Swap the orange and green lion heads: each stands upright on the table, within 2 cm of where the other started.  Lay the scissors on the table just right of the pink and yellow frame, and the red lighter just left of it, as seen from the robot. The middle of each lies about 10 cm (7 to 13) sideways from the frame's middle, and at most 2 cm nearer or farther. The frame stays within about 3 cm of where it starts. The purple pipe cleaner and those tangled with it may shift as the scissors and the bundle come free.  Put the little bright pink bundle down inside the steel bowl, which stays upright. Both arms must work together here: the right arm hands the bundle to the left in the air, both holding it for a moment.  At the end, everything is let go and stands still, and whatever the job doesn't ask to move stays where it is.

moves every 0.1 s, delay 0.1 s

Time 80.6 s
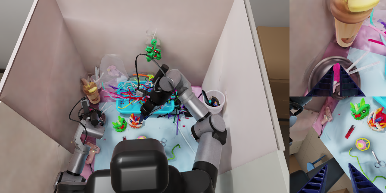C564 R495762342448580469558559556043e567721319 L417805376477569568595500532013e414763268

hold
L499510503e501500502
L498531509e503500504
L497547511e505500507
L497542506e505500506
L499520501e503500503
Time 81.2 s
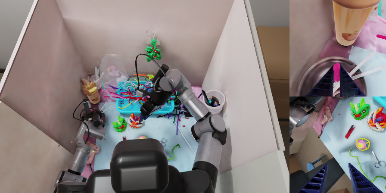C564 R495762342448580469558559556043e567721319 L416818379477569569595500532013e415763269

L501503501
L502498502
L501499502
L501499502
hold
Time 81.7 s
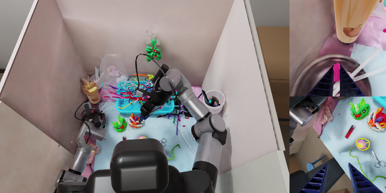C564 R495762342448580469558559556043e567721319 L416821379476569568595500532013e415763270

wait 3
L500500500500500499518
L500500500500500499518
L500499500500500500514
hold
hold
